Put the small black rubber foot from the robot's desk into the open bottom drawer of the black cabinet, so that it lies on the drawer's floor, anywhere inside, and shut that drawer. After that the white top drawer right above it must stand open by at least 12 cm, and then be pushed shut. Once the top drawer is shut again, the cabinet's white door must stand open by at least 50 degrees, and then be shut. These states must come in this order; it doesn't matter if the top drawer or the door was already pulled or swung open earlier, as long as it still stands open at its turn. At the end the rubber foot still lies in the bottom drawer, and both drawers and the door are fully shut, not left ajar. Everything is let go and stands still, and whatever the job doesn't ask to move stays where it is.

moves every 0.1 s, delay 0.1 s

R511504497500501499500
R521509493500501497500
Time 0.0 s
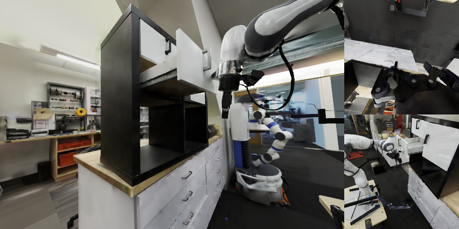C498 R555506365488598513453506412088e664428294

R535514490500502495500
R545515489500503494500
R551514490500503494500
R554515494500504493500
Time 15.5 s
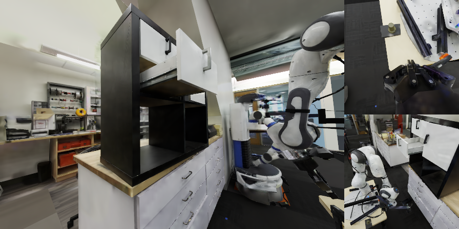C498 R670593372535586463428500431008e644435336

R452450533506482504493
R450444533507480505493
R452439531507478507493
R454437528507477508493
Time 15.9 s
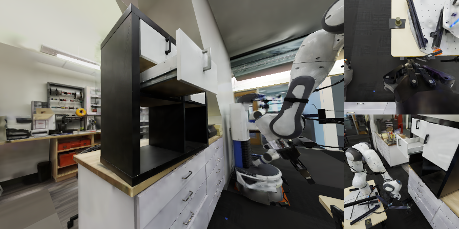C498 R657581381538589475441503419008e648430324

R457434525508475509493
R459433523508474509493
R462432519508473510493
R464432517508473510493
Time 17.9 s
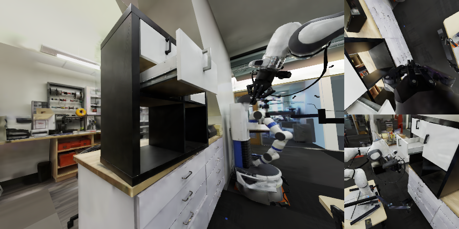C498 R610484399476588541539547421008e700444280

R461426503508472510493
R460425502509473510493
R458425502509473510493
R458424501509472510493
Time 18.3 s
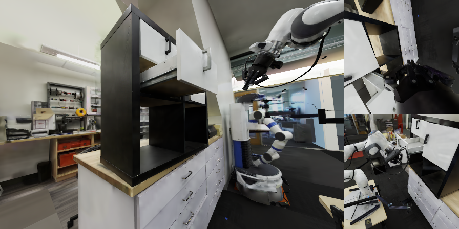C498 R601463400457580541550559437008e705446288

R457423501509472510493
R456422501510472510493
R456423501510473509493
R456424502510474508493
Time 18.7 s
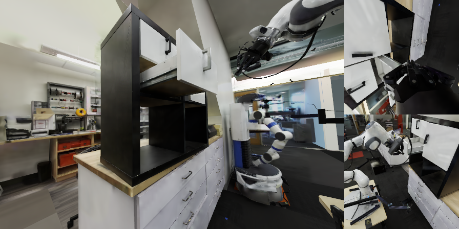C498 R591442399438571535556570456008e708447299

R459434502509478507493
R463442502508481505493
R472460502506487503493
R480473502505491501493
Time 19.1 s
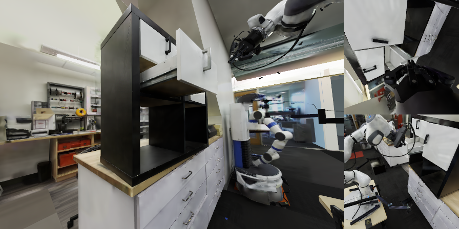C498 R583426399427563527556578472008e706446310

R485483501504494500493
R488488500503496499493
R488489500503496499493
R488489500503496500493
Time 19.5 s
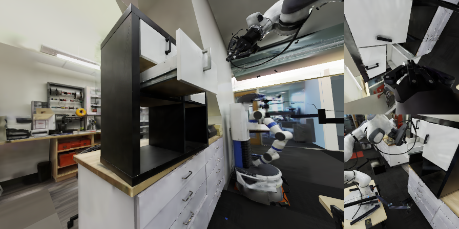C498 R581423400426562525557578475008e704445313

R489491500502497500493
R492494501
R496497501
hold
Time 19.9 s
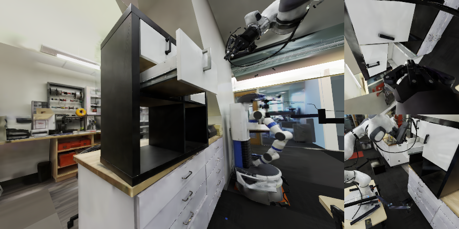C498 R578420399425562524558579478008e701443313

hold
R503500499
R503501499
R502502499
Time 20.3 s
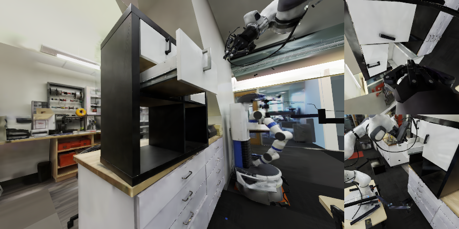C498 R578420400425562524558579478008e701442313

R502502499
R502502498
R501502498
R500502498
R500502498
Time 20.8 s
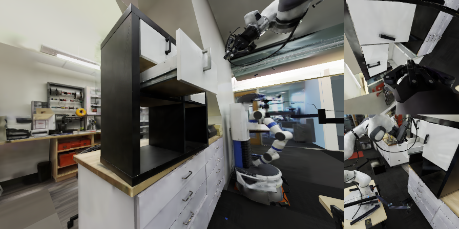C498 R578420400425562524558579478008e701442313

R499502498
R499502499
hold
hold
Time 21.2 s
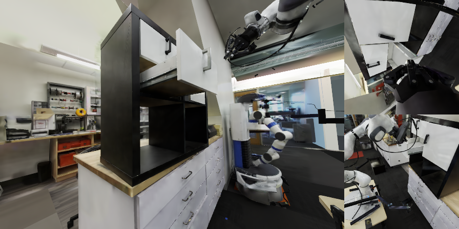C498 R578420400425562524558579478008e701442313

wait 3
R487500502501501499493
R474501503
R460502506501501498493
R450502508501502497493
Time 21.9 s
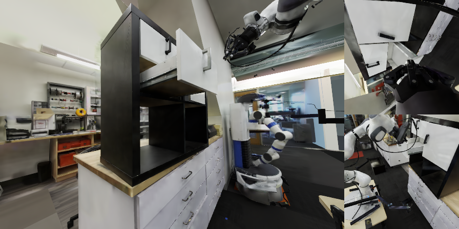C498 R576421399425562524558578479008e700442313

R445502511500503497493
R458498512499503498493
R458496514499503498493
R458495514500504498493
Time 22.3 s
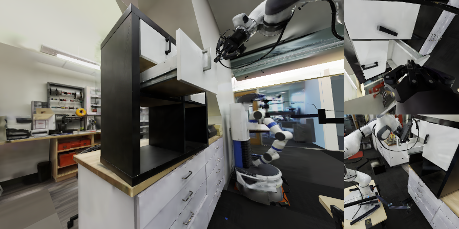C498 R564424399427564524561577480008e693438315

R453495514500504497493
R459495512500503498493
R456496512500504497493
R453497512500504497493
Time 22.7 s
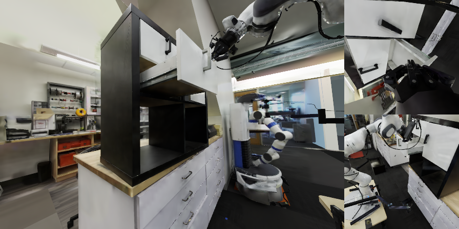C498 R552425401429567524563575479008e682433317

R449498511501504497493
R457497510501504497493
R456499509502504496493
R455501508502504495493
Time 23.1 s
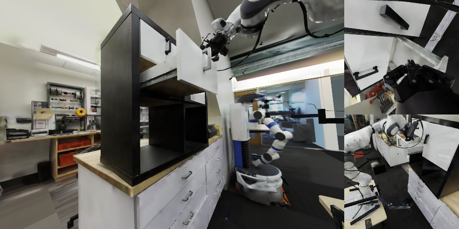C498 R540428402432569525566572479008e671430318

R451503506502504494493
R459502506502504495493
R463510504502504493493
R467517502501504491493
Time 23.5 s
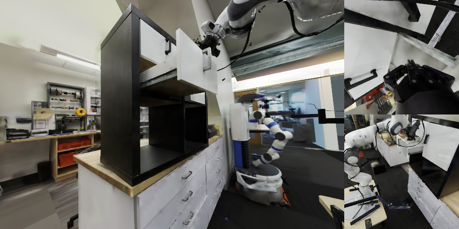C498 R528431402436572526569569478007e659428318

R469523501500504489493
R474530500499505488493
R478535500499505487493
R483532500499504488493
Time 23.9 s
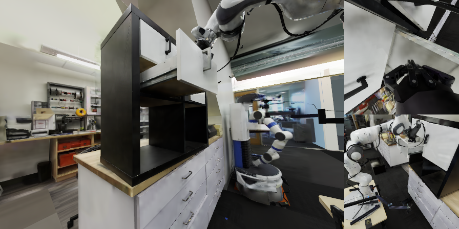C498 R520441402444578527575562477007e649428316

R489533500498504488493
R493535500497504488493
R496528501498504490493
R497525501498504490493
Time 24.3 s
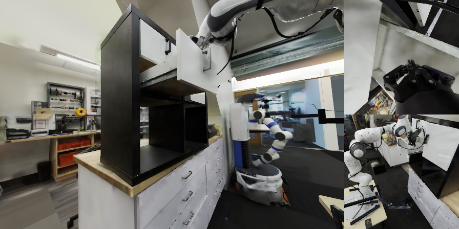C498 R518454401454585525582552474007e641428315

R498524501498504490493
R498517501498504493493
R498510502499503495493
R500500500500500500493
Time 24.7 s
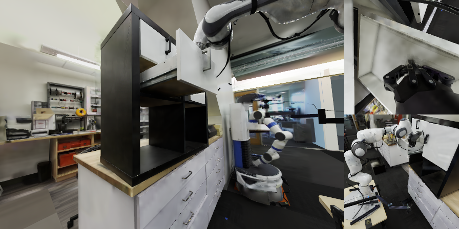C498 R517461401461589524585545472007e637429314

hold
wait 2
R500500500500500500514
hold
hold
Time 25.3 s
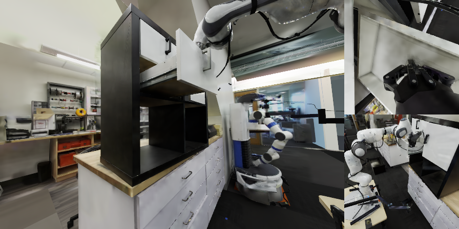C498 R517461401460589524585546472012e637429314

R501502499500500499491
R501503499500500499486
R501503499500500499489
hold
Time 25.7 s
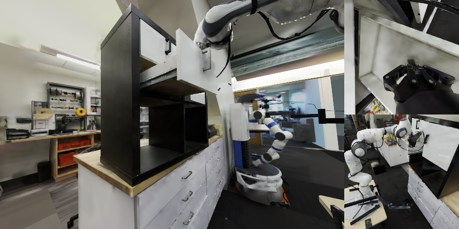C498 R517461401460588524584546472008e637429314

hold
hold
hold
hold
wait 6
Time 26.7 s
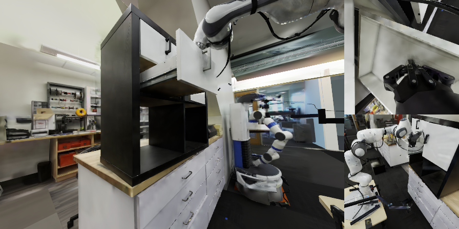C498 R517461401460589524585546472007e637429314

hold
hold
R500501499499500500518
R500501500499500500518
R500502500499500500515
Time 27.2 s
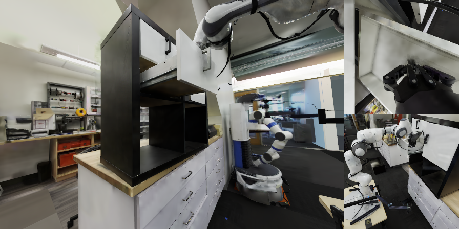C498 R517461401460588524585546472015e637429314

R500504500499500499506
R500493501500500502500
R500481501501500505500
R500459501503500511500
R501438501505501516500
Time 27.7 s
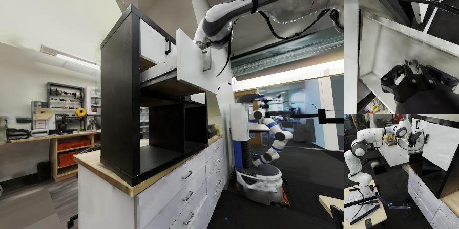C498 R517459401459588525584547473025e638429314

R505420497505503521500
R509412493505504523500
R515414488503506524500
R519418484502507524500
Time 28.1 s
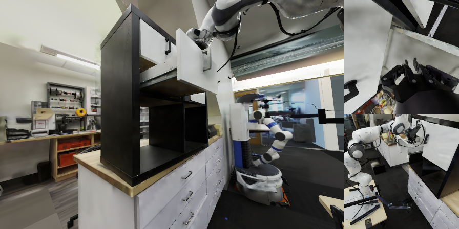C498 R519441400447579529575560473025e647428315

R519434483500507521500
R518448484499507518500
R511468490499505513500
R504482496500503509500
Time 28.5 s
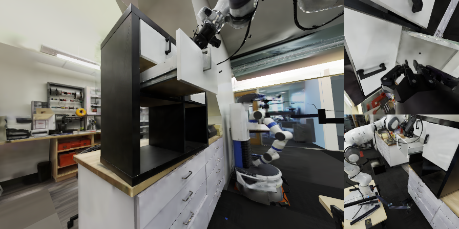C498 R524423395436570533563571470025e658428316

R499491500501502506500
R497493503501502505500
R497493504501502504500
R498491504501502504500
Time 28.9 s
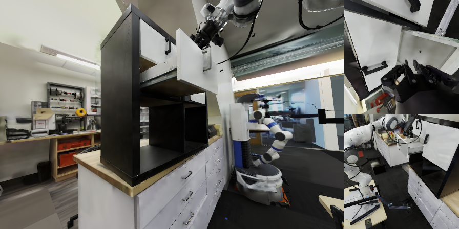C498 R526421393434567533560574468025e662428316

R499492504501502503500
R499494503
R500497501
hold
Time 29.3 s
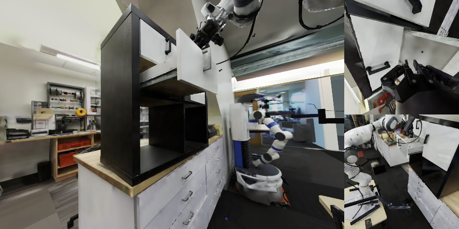C498 R525419394432565534557576468025e662428315

hold
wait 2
R505500496497503503500
R511500491494506505500
R520499483490510508493
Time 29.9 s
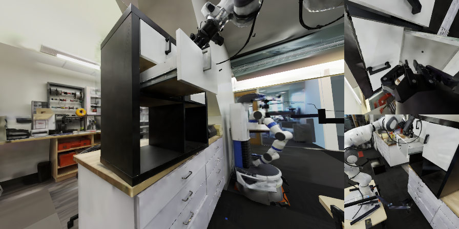C498 R526418394432565535555576466025e663428315

R528499476487512511493
R533499472485514513491
R536501470484515514500
R536504470483515514493
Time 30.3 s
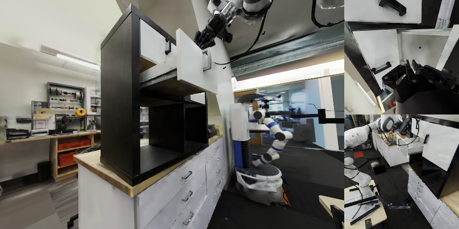C498 R532417388431562537541576450016e671429312

R535507471483515514500
R533510473483516514492
R532511475483516514500
R531514477483516515494
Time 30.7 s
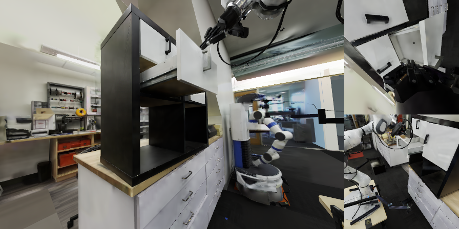C498 R541417380428558538520571432008e683432306

R530515479483516515500
R528518482483516515500
R526520484483516515500
R521525487483516515500
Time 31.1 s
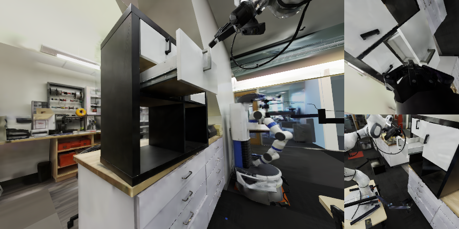C498 R548420373426553542497559420003e692436298

R518528489483515516500
R513534493483515517490
R510538496483515517497
R507539499483515517498
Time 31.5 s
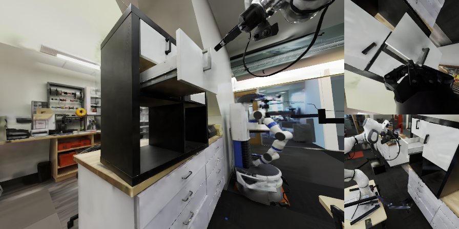C498 R552427370425548546475544414001e697440289

R505538502483515518500
R499531507484514518500
R495525512484514517500
R488515517488510513500
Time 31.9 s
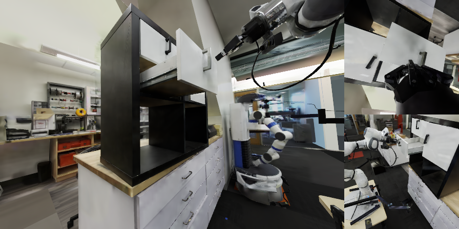C498 R552438370424542550456525414001e697442282

R482507522491507509500
R473501529494504505500
R465498534496503503500
R470495530497502502500
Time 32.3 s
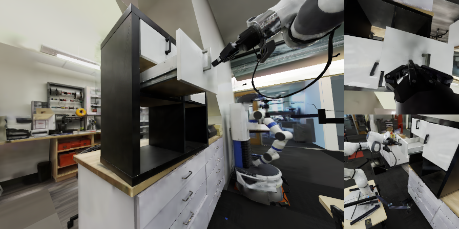C498 R548442374424538553449514415001e692439281

R466493534
R462493537
R462493538
R458493542
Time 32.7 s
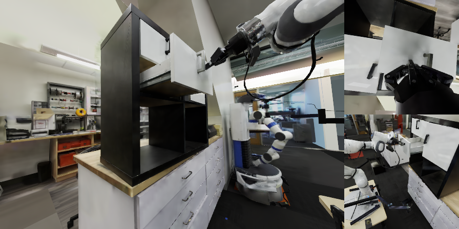C498 R541442380424538553448513416001e683434285

R455493544
R457493542
R456493544
R455493545
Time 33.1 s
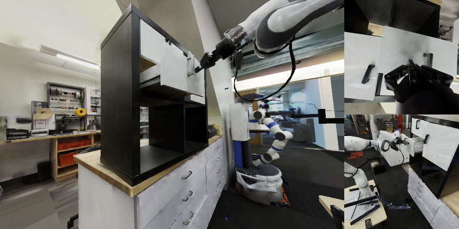C498 R531442388425538553447512416001e673429292

R457493542
R456493544
R457493543
R459493541
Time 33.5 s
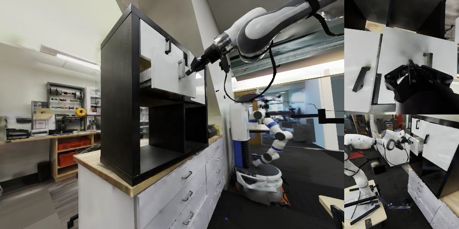C498 R521441397424539553447510416001e663427300

R467494534
R471494531
R475494527
R477494525
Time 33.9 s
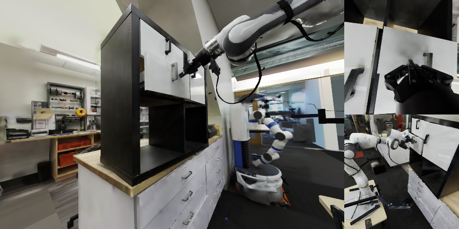C498 R514441404424539553447510416001e654427306

R480494523
R483494521
R484495519
R485495518
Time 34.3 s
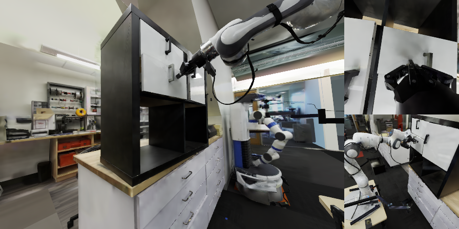C498 R510441407424539553447510416001e650427308

R486495518
R486495518
R487495517
R489495515
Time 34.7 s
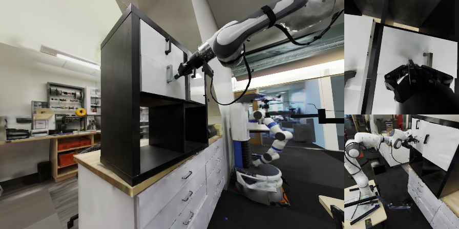C498 R507441409424538553447510416001e647427310

R491495513
R493495512
R494495511
R495495511
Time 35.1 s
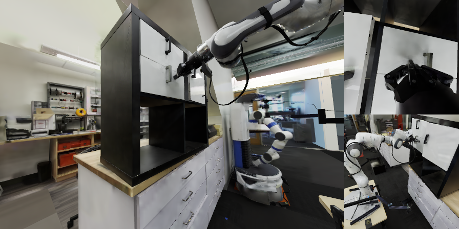C498 R506441410424538553447510416001e645427310

R495495510
R495496509
R495497506
R497499503
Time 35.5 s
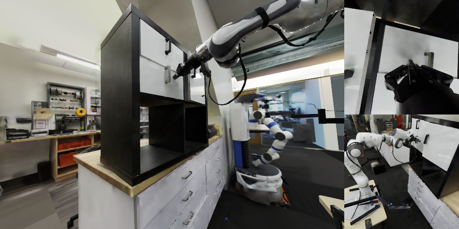C498 R506440412424538553447511416000e644428311

hold
hold
hold
hold
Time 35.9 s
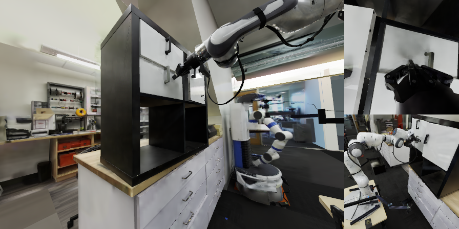C498 R505440413424539553447512416000e643428312

R506492491499500500514
R512484483497501500506
R518466471496502502514
R524453461495503504505
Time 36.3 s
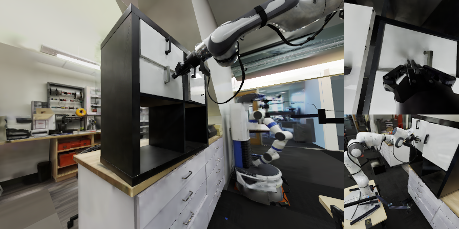C498 R505437411424539553447511416010e644428311

R523442455496504508519
R521436454498505511511
R512436459500506514519
R504439465501507515510
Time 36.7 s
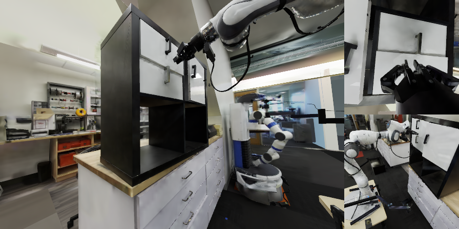C498 R509418400422532554445505417028e651427306

R489450481501506514514
R475459495501505513506
R467478509501504510500
R462492519501503507500
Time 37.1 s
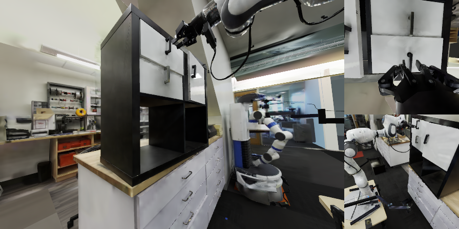C498 R507402393422522558440499420043e650427304

R469499518500501505460
R479500512500501504460
R489497504500500503461
R495495498501500503471
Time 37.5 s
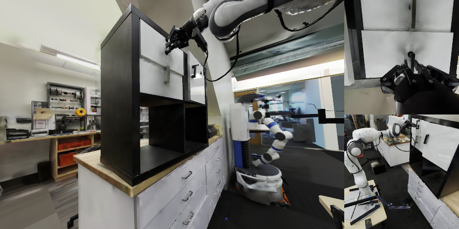C498 R499402399422520559439497421025e642428309

R499495495501500502480
R502496498501501502488
R502496498501501502488
R502496498501501502488
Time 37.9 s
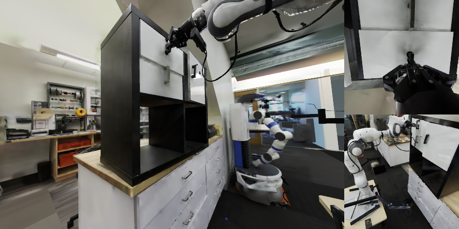C498 R498402399422520559439497421012e641428309

R511496490
R520497483
R531497473
R541498464
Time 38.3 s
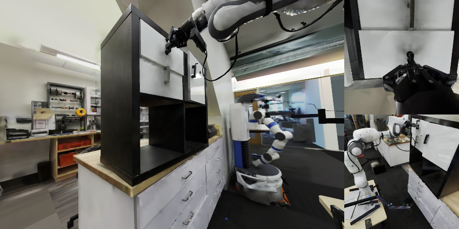C498 R498402398422518560439496421012e642428308

R543498463
R547498460
R549499458
R545498461
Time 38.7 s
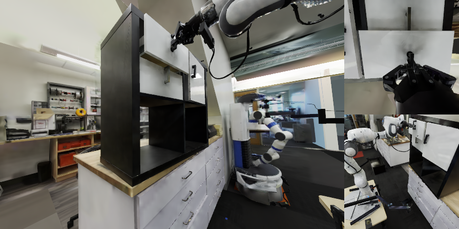C498 R507402391422518560439496421012e651427302

R546498460
R544498462
R542498464
R534498470
